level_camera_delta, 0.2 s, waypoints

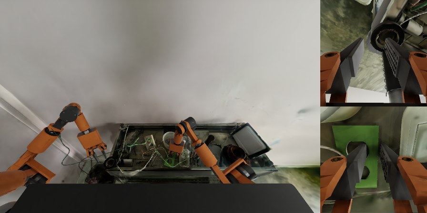R 96 780 318, 0 100 0, 96 0 -28, 21. L -342 647 253, 15 94 -30, 89 0 46, 33. Base. Camera 795, 0 69 73, 100 0 0

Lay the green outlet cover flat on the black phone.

R501500500500500500491 L500500500500500500501
